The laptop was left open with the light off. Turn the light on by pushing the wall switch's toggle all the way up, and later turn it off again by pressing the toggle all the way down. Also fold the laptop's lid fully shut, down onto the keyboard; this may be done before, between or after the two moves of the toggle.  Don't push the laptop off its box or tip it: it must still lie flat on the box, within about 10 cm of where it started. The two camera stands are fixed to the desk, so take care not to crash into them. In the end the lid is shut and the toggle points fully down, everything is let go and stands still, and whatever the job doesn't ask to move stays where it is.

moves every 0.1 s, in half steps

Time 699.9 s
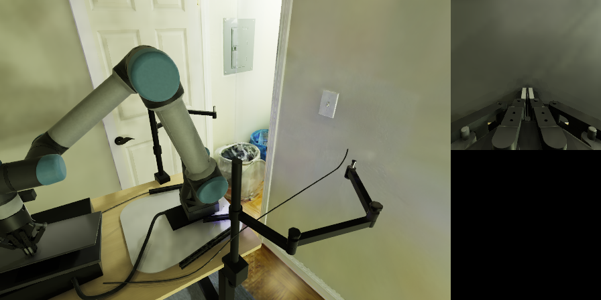C530 R361652360500600500591500541001

R508562485
R508552491
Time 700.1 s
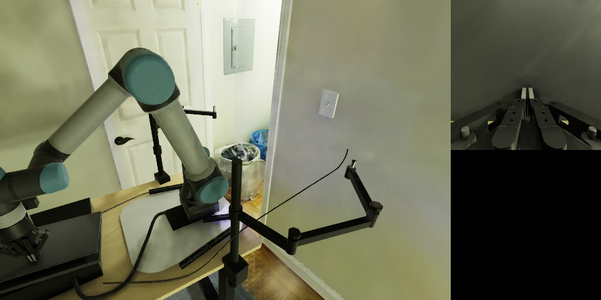C530 R361658359500600500591500541001

R505536494
R505530496
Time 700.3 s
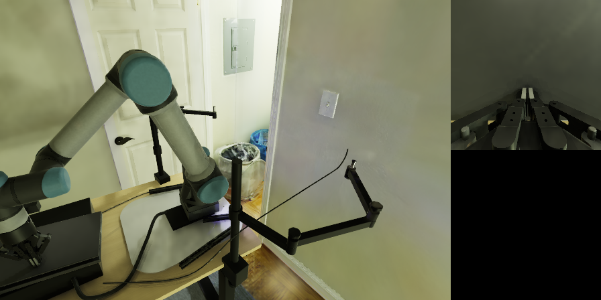C530 R361660359500600500591500541001

R505516496
R503508497
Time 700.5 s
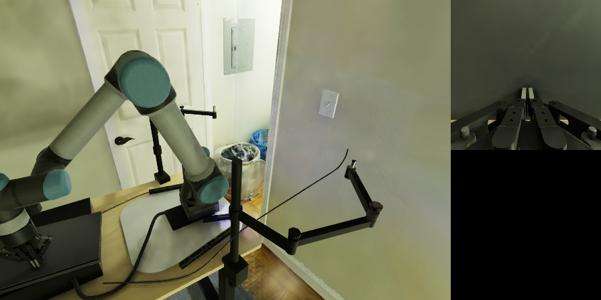C530 R361662359500600500591500541001

R503502497
R503502497
R503502497
hold
